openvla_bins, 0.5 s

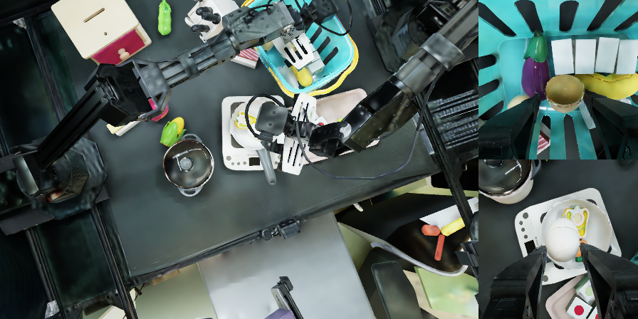R 60 -56 722, -57 -9 82, 25 -97 7, 35. L 115 -268 827, 21 -7 98, 54 84 -6, 48. Camera 859, -1 -7 -100

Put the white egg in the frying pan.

121 134 159 125 125 132 0 128 127 122 128 128 126 190
